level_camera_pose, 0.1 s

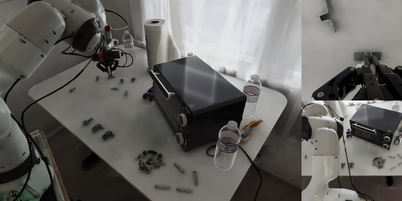R -296 628 1062, 0 100 -1, -99 0 -14, 11. Camera 647, -5 62 78, 100 9 0
R426657516500600499401500486011

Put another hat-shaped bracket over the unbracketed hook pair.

R426654514500600499401500487000
